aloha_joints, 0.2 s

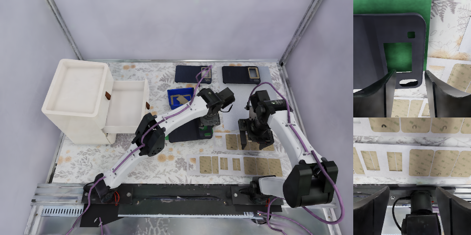R joints 6 72 58 -72 0 7, 173 -282 121, 7 0 -100, 0 -100 0, 69. L joints -56 144 139 -74 -13 -62, 297 -116 66, 32 -1 -95, 12 -99 5, 41. Camera -182 7 951, 51 2 -86, 1 -100 -1
[-0.976, 2.515, 2.429, -1.291, -0.232, -1.091, 0.47, 0.113, 1.263, 1.019, -1.263, 0.008, 0.113, 0.79]

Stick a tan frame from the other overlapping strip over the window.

[-0.978, 2.460, 2.417, -1.289, -0.226, -1.103, 0.47, 0.113, 1.263, 1.019, -1.263, 0.008, 0.113, 0.79]
